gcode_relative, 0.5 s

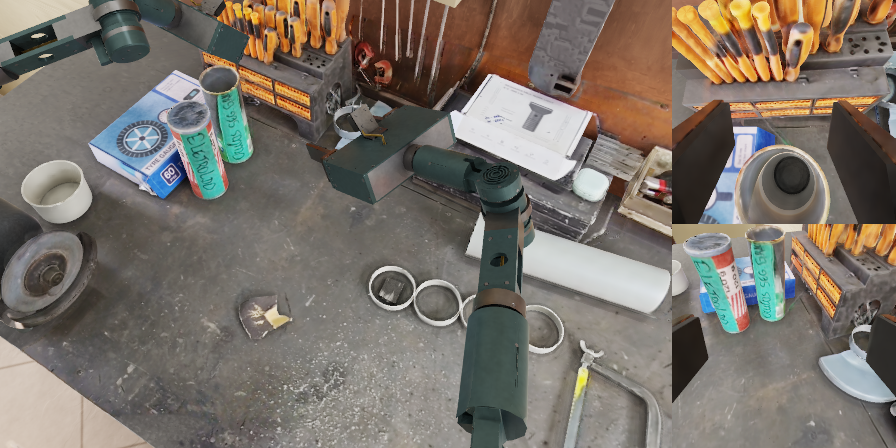R 675 32 228, 24 85 -47, 96 -27 0, 80. L 743 289 244, 67 8 -73, 2 -100 -10, 45. Camera 214 -255 813, 47 30 -83, 53 -84 0

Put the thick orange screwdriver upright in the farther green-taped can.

T1 G91 G1 X0.0 Y0.0 Z0.0 A0.0 B0.0 C0.0 S80.0
T2 G91 G1 X59.6 Y-11.3 Z-26.9 A-0.1 B2.4 C-0.2 S24.6
